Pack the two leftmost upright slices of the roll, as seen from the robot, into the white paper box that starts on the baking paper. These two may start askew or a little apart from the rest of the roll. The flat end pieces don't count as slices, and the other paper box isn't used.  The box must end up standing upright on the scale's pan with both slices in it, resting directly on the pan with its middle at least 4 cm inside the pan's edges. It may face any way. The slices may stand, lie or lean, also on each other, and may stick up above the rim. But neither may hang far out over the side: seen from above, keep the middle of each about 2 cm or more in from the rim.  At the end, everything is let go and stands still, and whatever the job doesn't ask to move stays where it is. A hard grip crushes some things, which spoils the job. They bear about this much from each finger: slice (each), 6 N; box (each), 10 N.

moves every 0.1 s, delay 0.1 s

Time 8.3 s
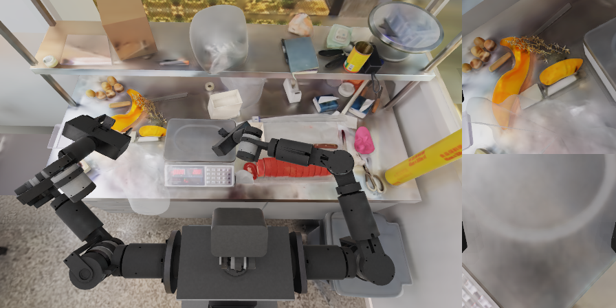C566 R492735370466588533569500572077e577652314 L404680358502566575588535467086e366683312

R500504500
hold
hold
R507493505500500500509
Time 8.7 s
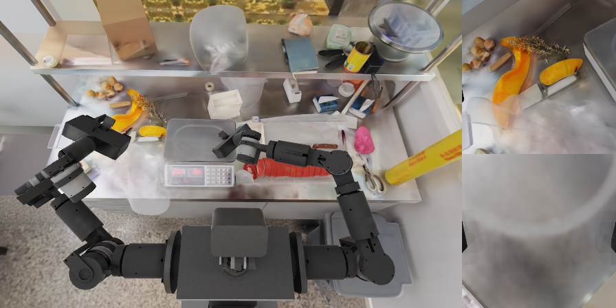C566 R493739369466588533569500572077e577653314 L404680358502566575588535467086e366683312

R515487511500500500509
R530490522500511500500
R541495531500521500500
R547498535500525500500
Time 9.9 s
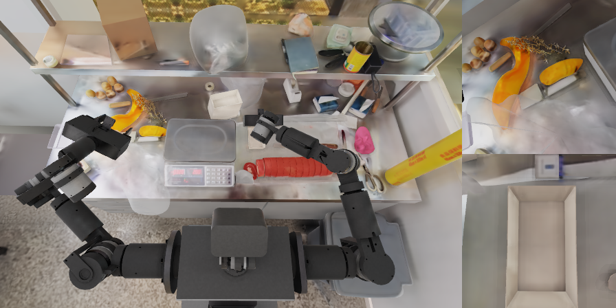C566 R534744401498588547600500504086e579656316 L404680358502566575588535467086e366683312

R501528500
R500515500e504509505
R500504500e505505504
hold
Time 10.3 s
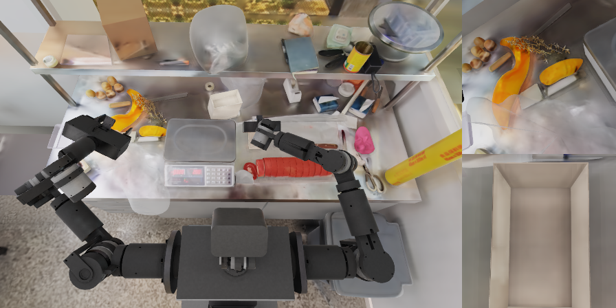C566 R535754400498588547600500505086e579661318 L404680358502566575588535467086e366683312

hold
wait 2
R499510498
R499518496
R500520497
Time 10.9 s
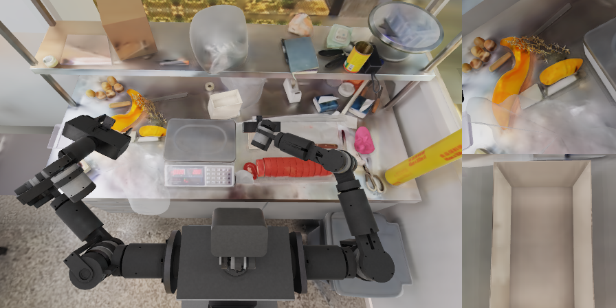C566 R535756400498588547600500504086e579662319 L404680358502566575588535467086e366683312

R500517499
R500516500
R500517500
R500517500
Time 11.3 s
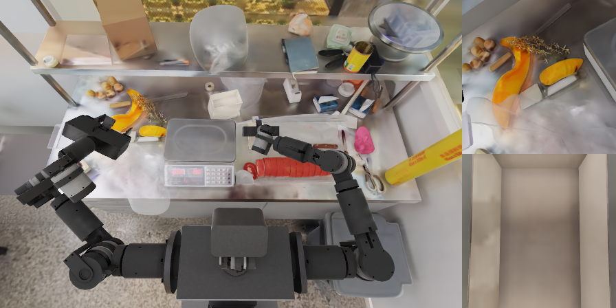C566 R535763400498588547600500504086e578666320 L404680358502566575588535467086e366683312

R499516499e503513505
R500509500500500500490e504509504
R500503500500500500490
R500500500500500500495
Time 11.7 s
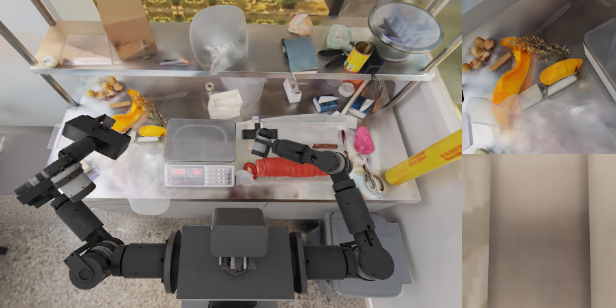C566 R534769399498588547600500505079e578669321 L404680358502566575588535467086e366683312

hold
hold
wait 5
R500490500
R500481500
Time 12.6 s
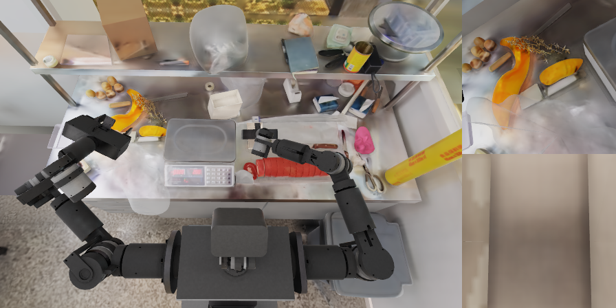C566 R534768399498588547600500504076e579669321 L404680358502566575588535467086e366683312

R500466501
R500456500
R500451500
R500451500
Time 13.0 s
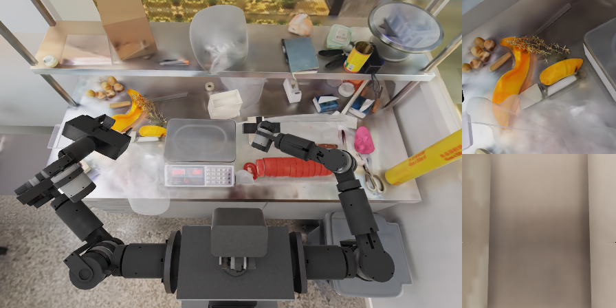C566 R534753400498588547600500505076e580661319 L404680358502566575588535467086e366683312

R494454496500499500500
R487456491500498500500
R471470480500486501500
R457484470500475501500
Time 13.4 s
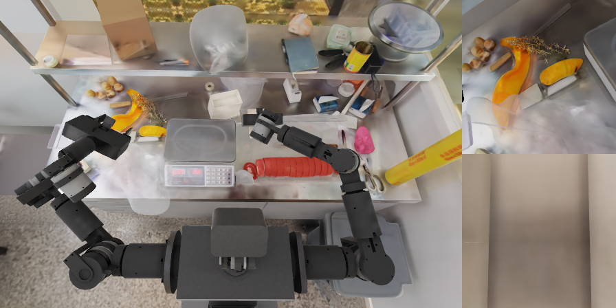C566 R530735396496588547599500510076e581653315 L404680358502566575588535467086e366683312

R454494467500474500500
R453498467500475500500
R452500466500475500500
R451500465500475500500
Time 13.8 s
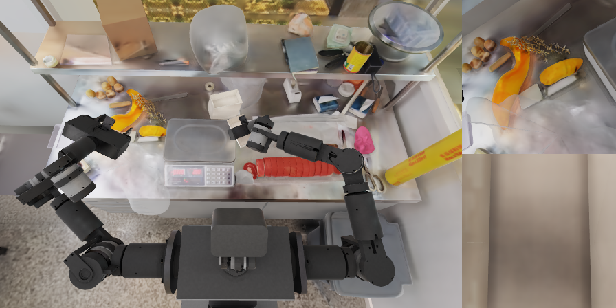C566 R511732383479588542589500546076e582650314 L404680358502566575588535467086e366683312

R456503468500477500500e487501496
R461505471500479501500e486502497
R478514484500489501500
R493522495
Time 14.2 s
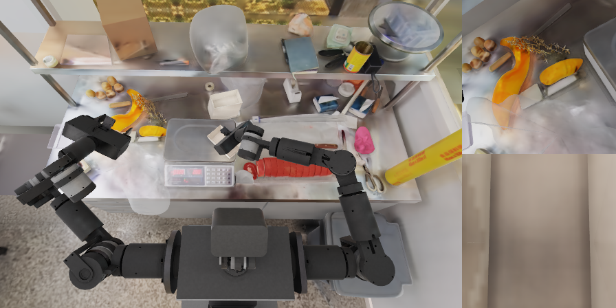C566 R494733370466588533570500572076e578651313 L404680358502566575588535467086e366683312

R499515499
R499503499
hold
hold
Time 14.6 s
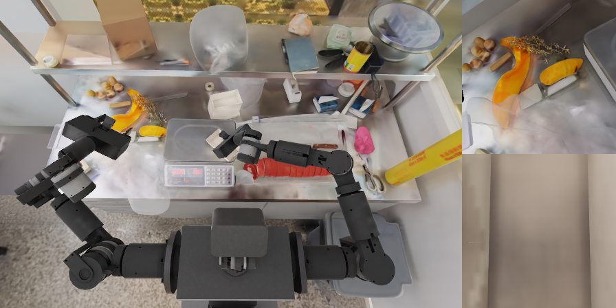C566 R493739369466588532569500572076e577653314 L404680358502566575588535467086e366683312

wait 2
R500504500
R500508500
R500509500
R500509500
R500506500500500500510
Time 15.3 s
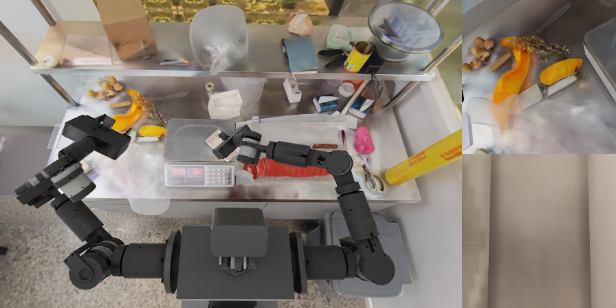C566 R493741369465588533569500572076e577654314 L404680358502566575588535467086e366683312

R500502500500500500510
hold
hold
hold
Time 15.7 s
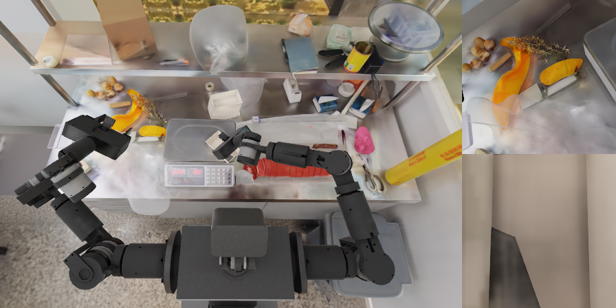C566 R493742369465588533569500572086e576654314 L404680358502566575588535467086e366683312

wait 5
R500488500
R500475500
R507470498498509501500
R515471495496518502500
R524483492493531505500
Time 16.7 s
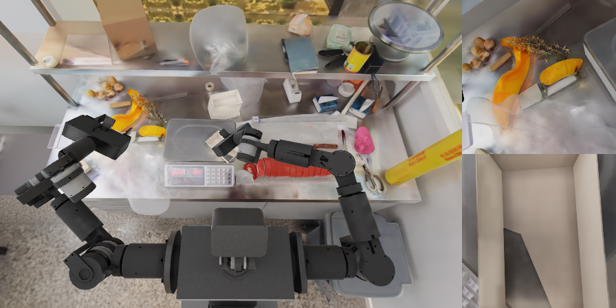C566 R494733368467588534575503566086e577649311 L404680358502566575588535467086e366683312

R531494491490542507500
R534499490489545506500
R535500489489545506500e494482480
R535501488490545507500
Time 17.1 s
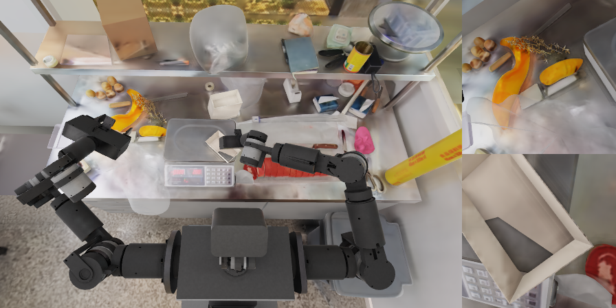C566 R507730364480591536598518508086e577639304 L404680358502566575588535467086e366683312

R535501489490545507500
R534501489489545506500
R534501488489545506500
R533502488489545507500e512496501
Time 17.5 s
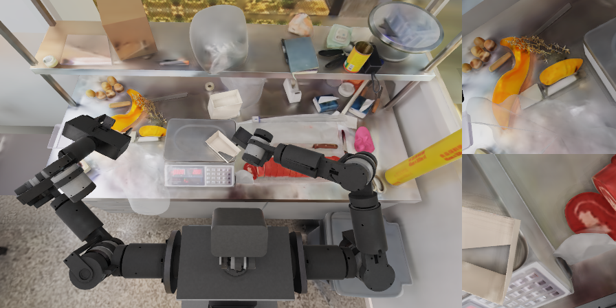C566 R522731359494596528578523441086e577635298 L404680358502566575588535467086e366683312

R533503488489545507500e516497505
R529508490490541507500
R524513491491538506500
R516528494494521503500
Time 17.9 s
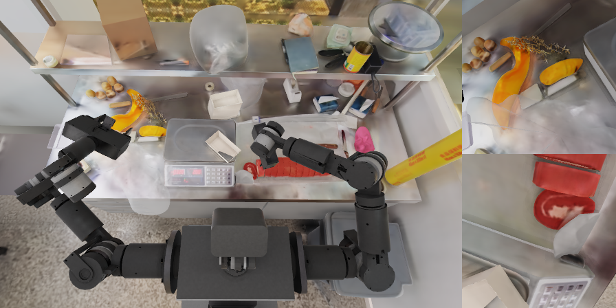C566 R534734354498599515523515404086e581634299 L404680358502566575588535467086e366683312

R509541497498504501500
R504538498
R501531499
R500516500
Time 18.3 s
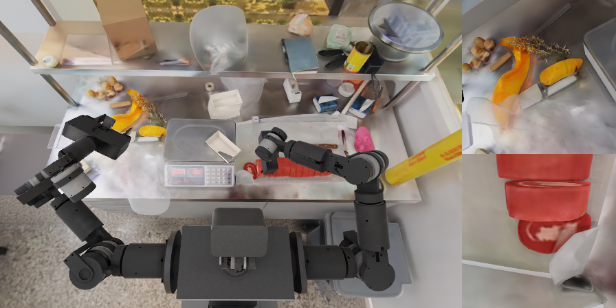C566 R538748353498599512511512401086e581637303 L404680358502566575588535467086e366683312

R500505500e503503505
R500500500e504502503
hold
hold
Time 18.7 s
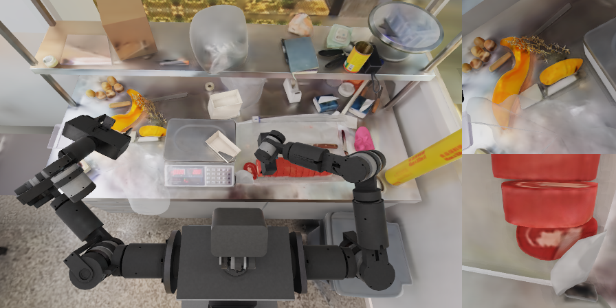C566 R538751353498599512512512401086e581639304 L404680358502566575588535467086e366683312

hold
R501511499
R501522498
R501525498
R500523498500499500500
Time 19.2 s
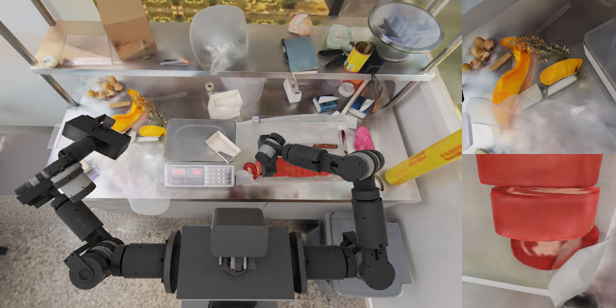C566 R539756353498599512511512401086e580641306 L404680358502566575588535467086e366683312

R500521499
R500520500
R500519500e502513510
R500519500e503513511
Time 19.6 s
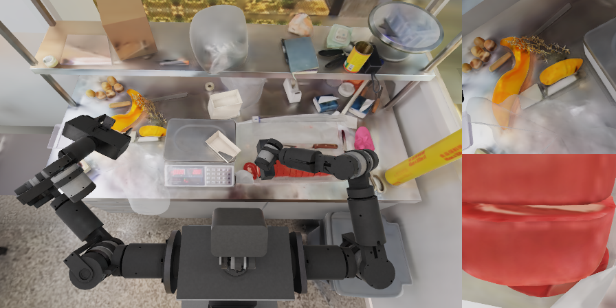C566 R539765353498599512512512401086e578645308 L404680358502566575588535467086e366683312

R500511499500499500481
R500503499500500500481
R500500500500500500493
hold
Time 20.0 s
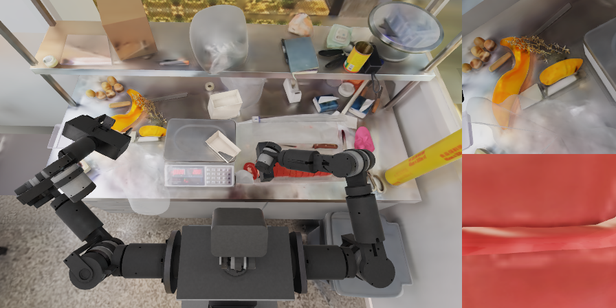C566 R539769352498599512512512401070e579647310 L404680358502566575588535467086e366683312

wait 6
R499490500
R498479500
R498466501502500500500
R499456501504500500500
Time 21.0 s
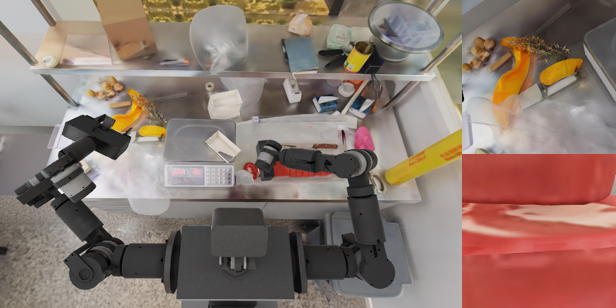C566 R538763352498599513513513402069e580644308 L404680358502566575588535467086e366683312

R500445501505500501500
R500438501506500501500e519470477
R493438504506499501500e514476479
R485440508507497501500
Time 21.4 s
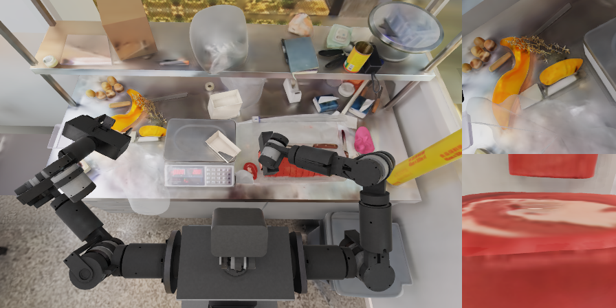C566 R538740353497598520513520403069e585634300 L404680358502566575588535467086e366683312

R467462515506485502500
R452483521505473503500
R446497522504472503500
R445501523504475502500
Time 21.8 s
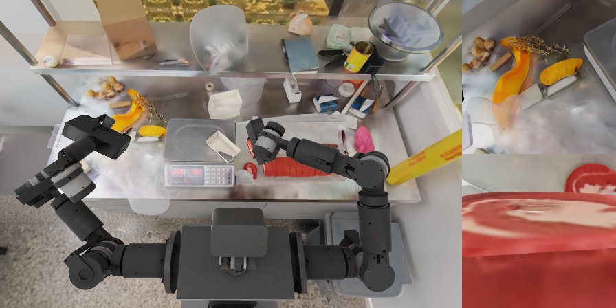C566 R523726360487596526537529412069e583634300 L404680358502566575588535467086e366683312

R446503522504476502500
R447503520504476502500
R464510513502484502500
R480517506500491501500
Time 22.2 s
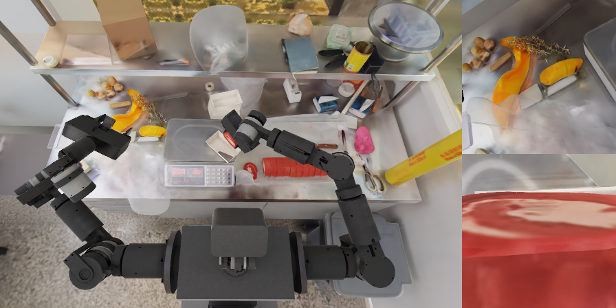C566 R501726369475593526564536432069e573647308 L404680358502566575588535467086e366683312

R492511503500496500500e490507499
R498503500e494499496
hold
hold
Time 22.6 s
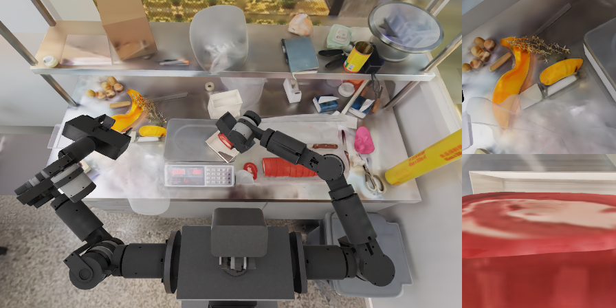C566 R498730370474593524568536436069e569651309 L404680358502566575588535467086e366683312

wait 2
R499510502
R499521504
R500521502
R500516500
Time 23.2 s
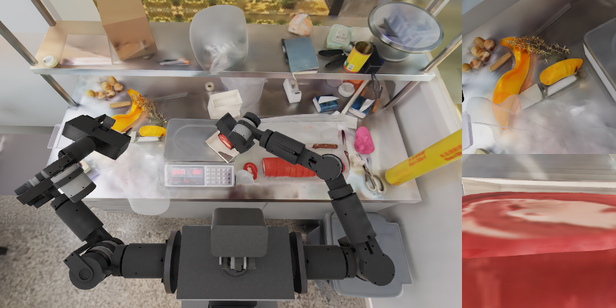C566 R497735371474593524568536436069e568653310 L404680358502566575588535467086e366683312

R500513500
R500511500
R500506500500501500518
R500501500500501500518
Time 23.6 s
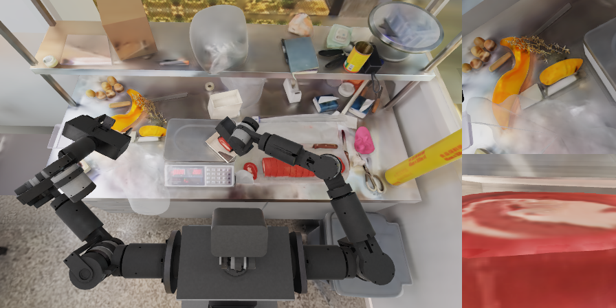C566 R497740371474593524568536436075e568654311 L404680358502566575588535467086e366683312

R500500500500500500505
hold
hold
hold
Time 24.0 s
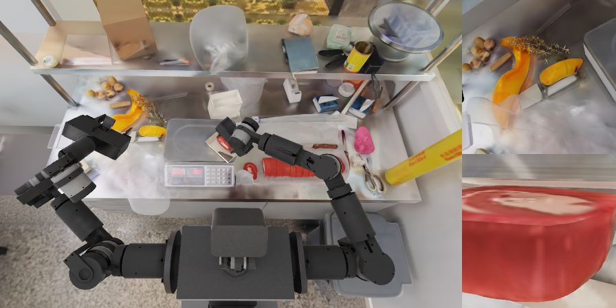C566 R497740371474593524567536435086e568654311 L404680358502566575588535467086e366683312

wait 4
R500489500
R500478500
R502464500
R504455499
R526472491497511499500
